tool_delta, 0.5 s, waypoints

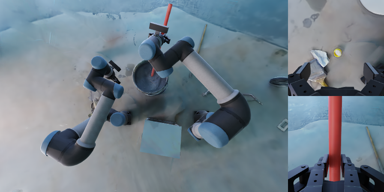R 56 610 465, 30 63 72, 93 0 -38, 20. L -315 817 252, -4 100 -5, 74 0 -68, 85. Camera 1118, -9 99 14, 100 9 0

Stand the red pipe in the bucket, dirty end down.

R402496531501506499480 L500500500
